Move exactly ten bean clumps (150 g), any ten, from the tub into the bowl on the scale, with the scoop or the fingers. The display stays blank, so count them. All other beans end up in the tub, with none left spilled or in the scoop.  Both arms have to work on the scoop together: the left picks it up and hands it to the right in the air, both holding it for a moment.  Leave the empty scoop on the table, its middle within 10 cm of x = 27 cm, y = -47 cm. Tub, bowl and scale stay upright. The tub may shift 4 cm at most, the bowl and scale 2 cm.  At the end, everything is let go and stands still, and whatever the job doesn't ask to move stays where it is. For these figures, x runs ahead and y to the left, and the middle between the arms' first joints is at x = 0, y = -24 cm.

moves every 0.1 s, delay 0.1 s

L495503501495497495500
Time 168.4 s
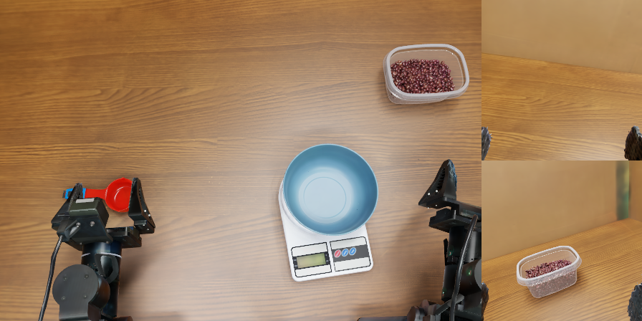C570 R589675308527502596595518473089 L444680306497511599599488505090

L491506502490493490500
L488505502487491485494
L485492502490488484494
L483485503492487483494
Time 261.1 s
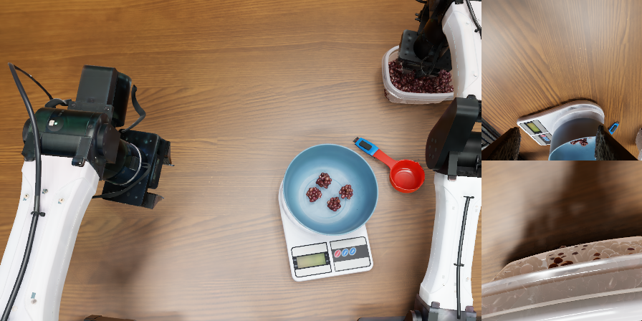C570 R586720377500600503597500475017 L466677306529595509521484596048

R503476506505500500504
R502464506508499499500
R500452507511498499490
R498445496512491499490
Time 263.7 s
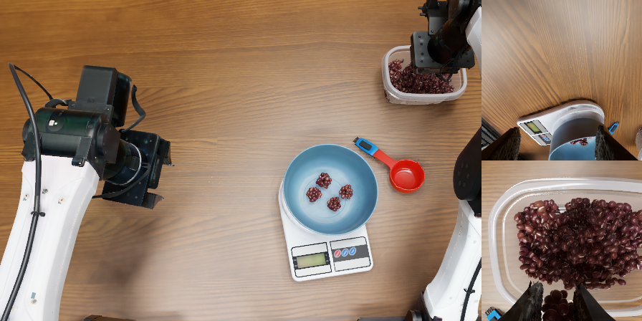C570 R583700368500598518600500501017 L466677306529595509521484596048

R477493467496491499500
R472493464495488499500
R470496463495487498500
R471500462494487498500
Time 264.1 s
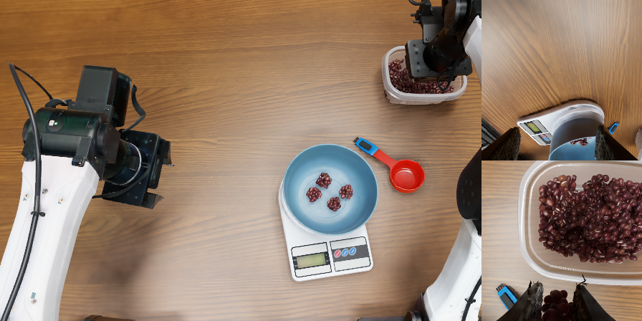C570 R576695359499599516600500510017 L466677306529595509521484596048

R473500461494488498500
R474500461494488498500
R474499460494488498500
R474500460493488497500
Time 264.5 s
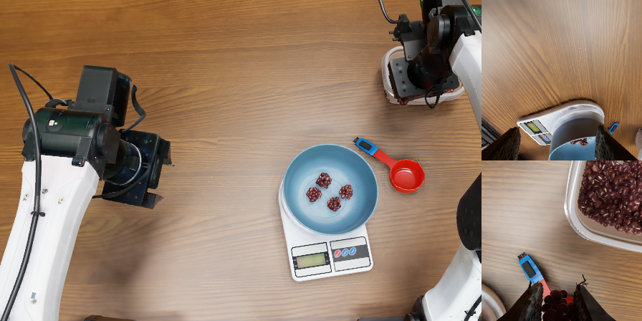C570 R567692349498599514598499522017 L466677306529595509521484596048

R475501459492487497500
R476503459492487497500
R477504458493487497500
R476504458493487497500
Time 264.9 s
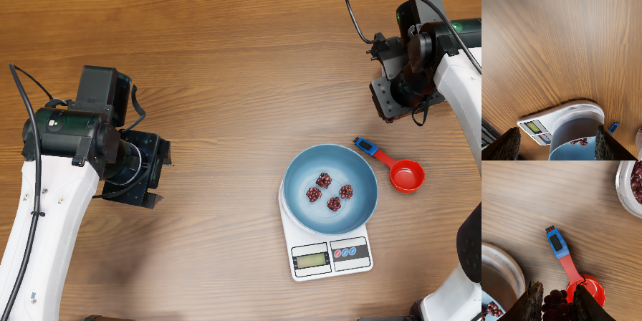C570 R558689338497599511594500534017 L466677306529595509521484596048

R476505457493487497500
R477507458492487496500
R478509458492487496500
R479510458492487496500
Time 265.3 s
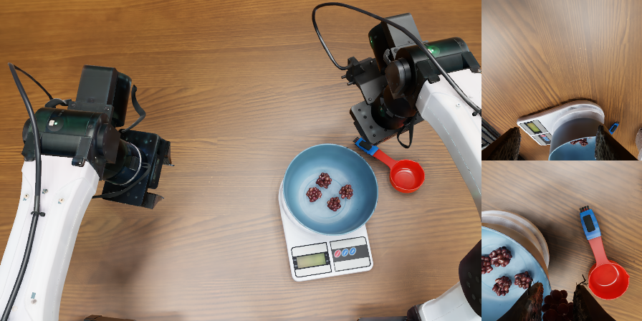C570 R549688327496600507588500547017 L466677306529595509521484596048

R480514458492487495500
R481518459493488495500
R484527462494492495500
R487533465495497496500
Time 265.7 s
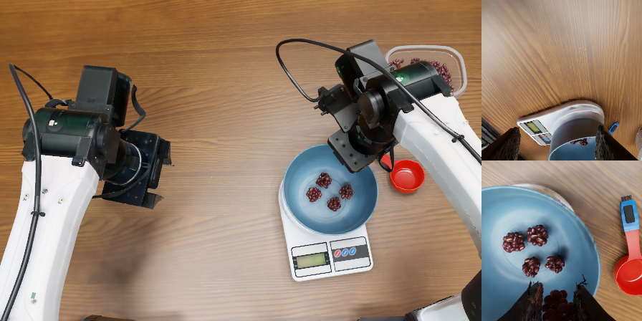C570 R541690316496600503581501559017 L466677306529595509521484596048

R489537469495500496500
R490538469495502496500
R490539469496502496500
R491539468496503496500
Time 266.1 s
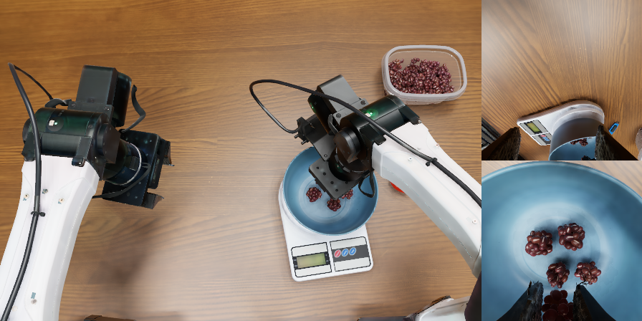C570 R534700309496600503579501561017 L466677306529595509521484596048

R497529475496503495500
R504519483496503495500
R507512490497503496500
R508512491497502496500
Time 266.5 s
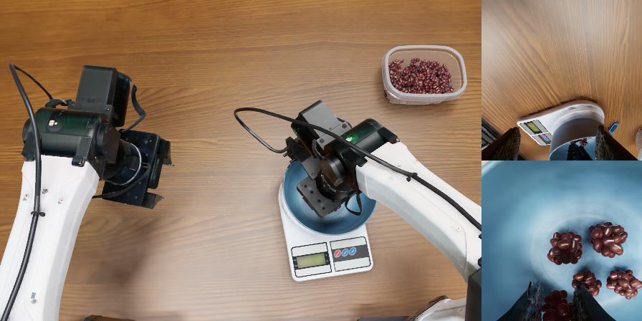C570 R532705306496600502580502560017 L466677306529595509521484596048

R508512490497501495500
R508512490497501495500
R508509490497501495515
R508506490497501495515
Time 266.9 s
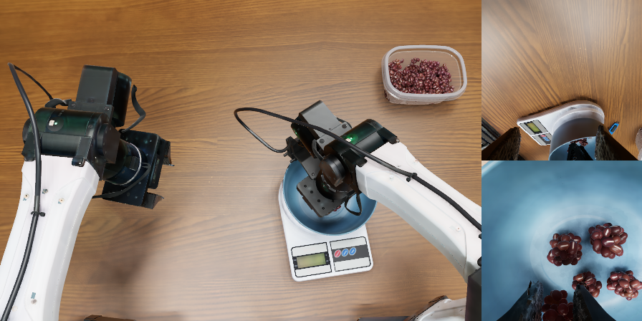C570 R532706305497600502581501559022 L466677306529595509521484596048

R512495500497500496510
R517485508498500497500
R519475519
R518470526
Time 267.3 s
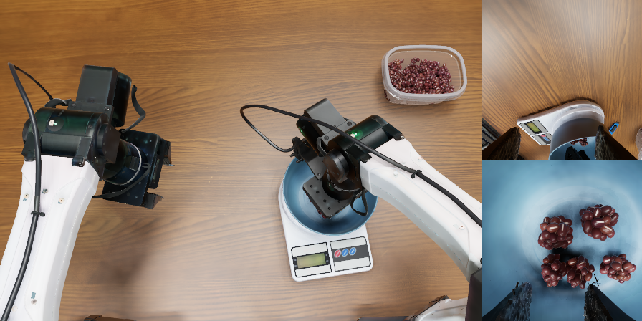C570 R536702307499600500582501557032 L466677306529595509521484596048

R520472527
R521477528500497498500
R524488530500501498500
R526496531500506498500
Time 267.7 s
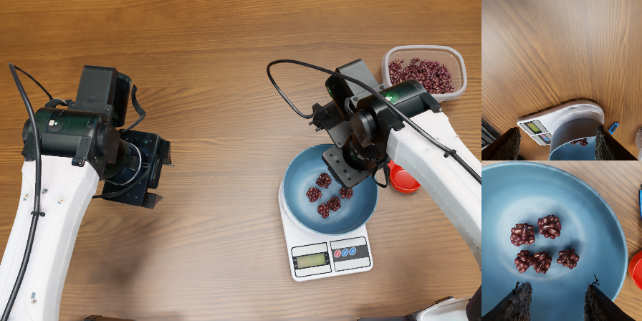C570 R542691316497600503584500555032 L466677306529595509521484596048

R528502532500509498500
R529505532500510499500
R530508531500510499500
R530509532500509499500
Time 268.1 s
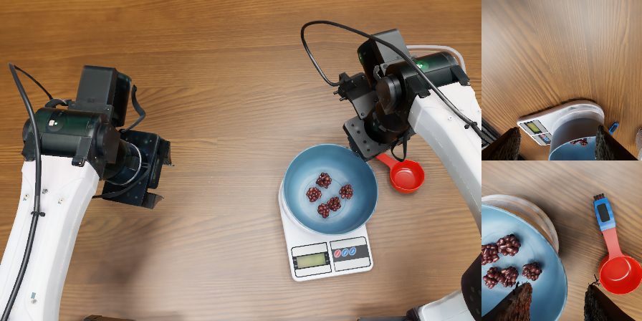C570 R552690327497600506590500543032 L466677306529595509521484596048

R529510532500509499500
R529511532500509499500
R530512531500509500500
R531512531501509500500
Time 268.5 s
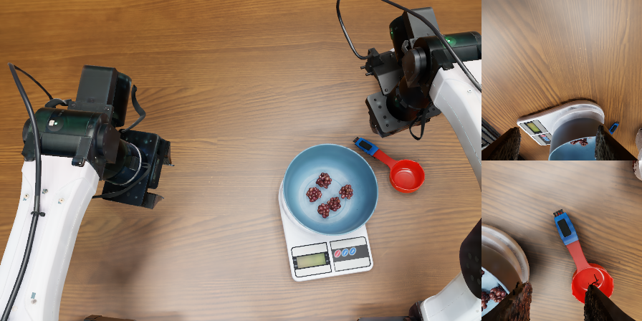C570 R562692338498600509595499532032 L466677306529595509521484596048

R531513531501509500500
R531514530500509500500
R531514530500509500500
R531515530500509500500
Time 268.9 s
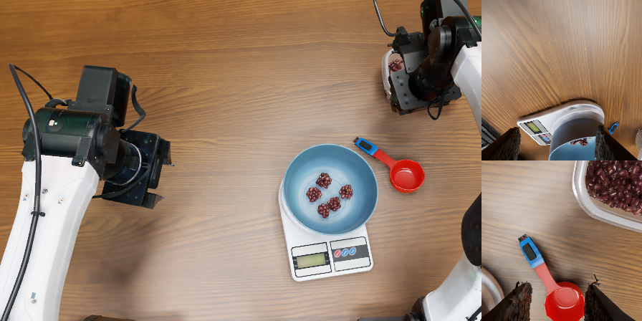C570 R572693348499599513598498521032 L466677306529595509521484596048

R531515530500509501500
R531515530500510501500
R520514519499507501500
R517514516498507501500
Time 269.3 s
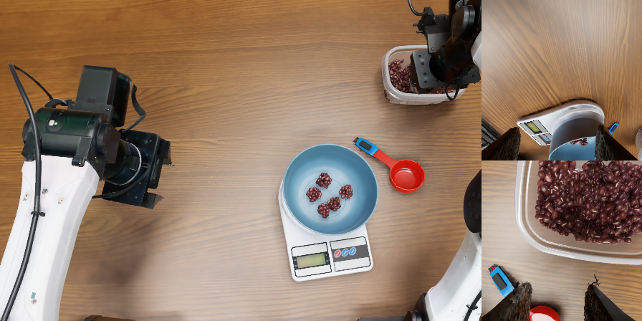C570 R582695357500599516599498511032 L466677306529595509521484596048

R516513517499506502500
R518514518498507502500
R514515509497506502500
R510515507497505502500
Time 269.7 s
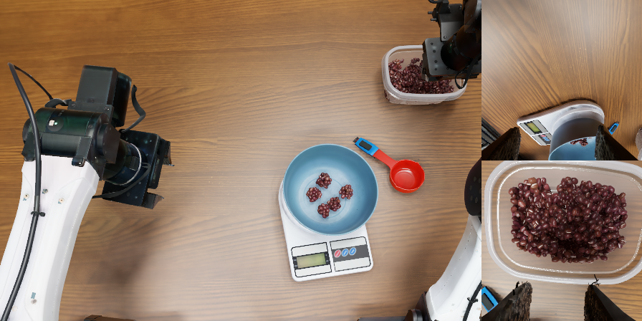C570 R588696363501598518600498505032 L466677306529595509521484596048

R508513507497504502500
R509513508497504502500
R508515506497504502500
R507515505497504502500
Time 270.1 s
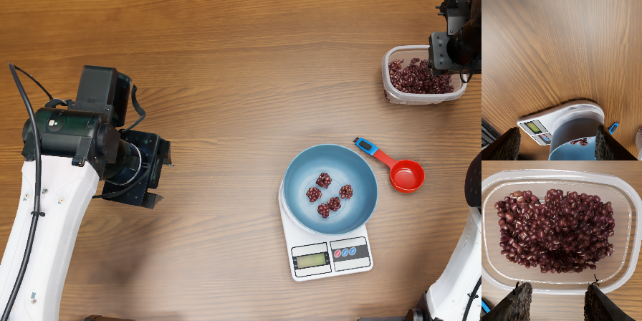C570 R590696366501598519600498502032 L466677306529595509521484596048

R506515505497504502500
R507514505497504502500
R507515505497504502500
R505515502496503502500
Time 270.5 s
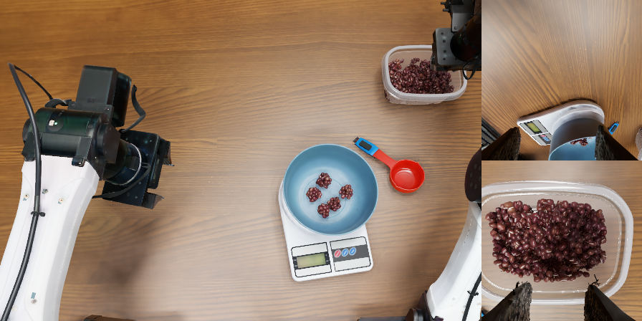C570 R592696368502598520600498500032 L466677306529595509521484596048

R502514500496502502500
R501514499496501502500
R500513499496501502500
R500513499496501502500
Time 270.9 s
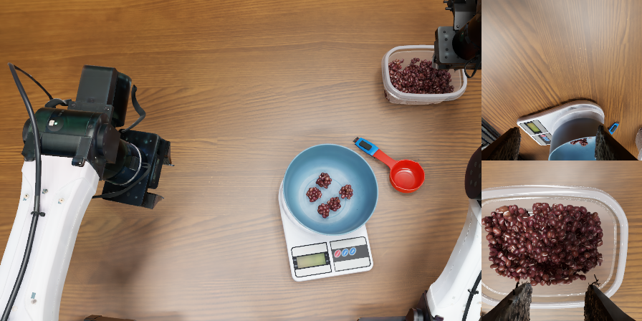C570 R593696368502598520600498499032 L466677306529595509521484596048

R500514499496501502500
R500513498497501502500
R501507499
R500502499
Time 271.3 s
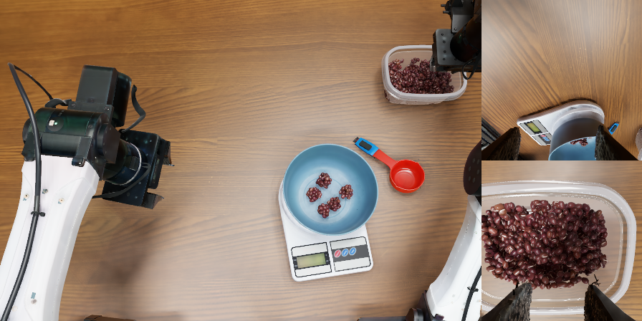C570 R593699368500599517600500498032 L466677306529595509521484596048

hold
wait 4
R495509505498500499500
R490516510496500499500
R487521514495500499500
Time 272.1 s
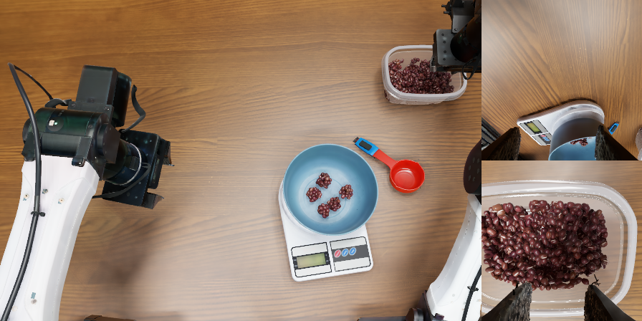C570 R593702369500599515600501497032 L466677306529595509521484596048

R484521516495499499500
R483518518496499498500
R485516519497500498500
R490509514499500497500
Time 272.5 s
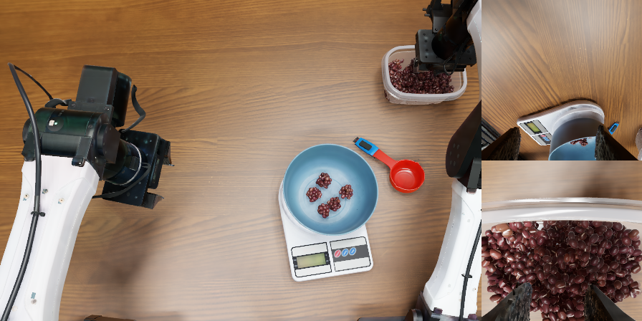C570 R587710374498600507600502498032 L466677306529595509521484596048

R496509507499500497500
R500508502498500497500
R501509500498500497500
R501512499498499498500
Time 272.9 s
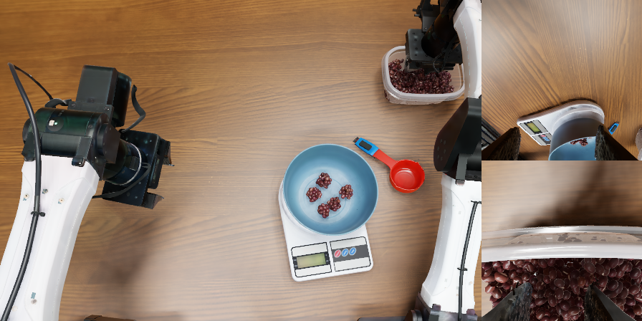C570 R586714375498600505600502497032 L466677306529595509521484596048

R500511497497499498500
R500513496497499498500
R500514495496499498500
R500513495496499498500
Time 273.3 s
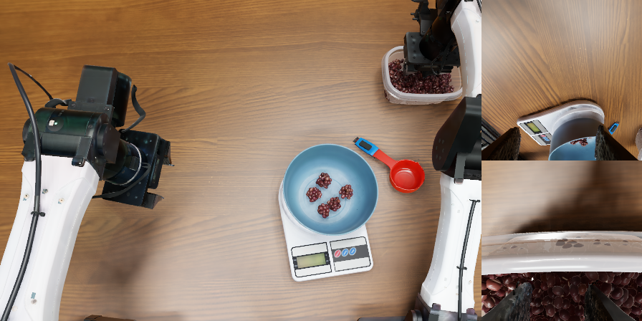C570 R586717374498600503600502497032 L466677306529595509521484596048

R500513494497499498500
R499513494497499498500
R499511493496499498500
R499505494497499498500
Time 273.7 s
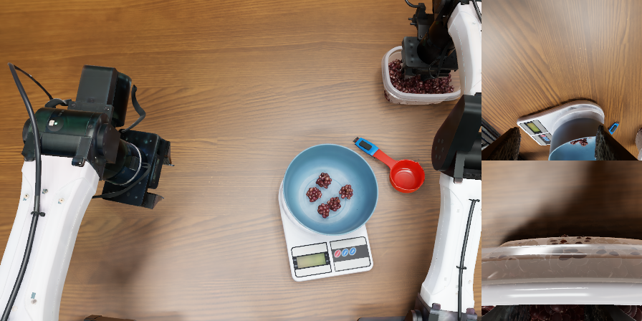C570 R586720374498600501600502497032 L466677306529595509521484596048

R499503496
R499503496
R499503495498499498500
R499503495498499498500
R499502497
